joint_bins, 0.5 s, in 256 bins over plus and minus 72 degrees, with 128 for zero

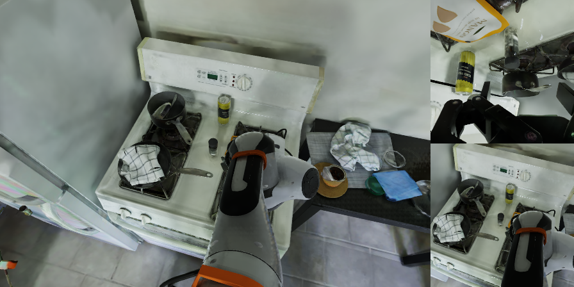R joints 1 -6 -9 -132 64 138 -101, 599 17 190, 52 55 -65, -73 69 1, 84. Camera 179 -9 891, 53 11 -84, 21 -98 0

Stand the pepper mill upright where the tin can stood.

done
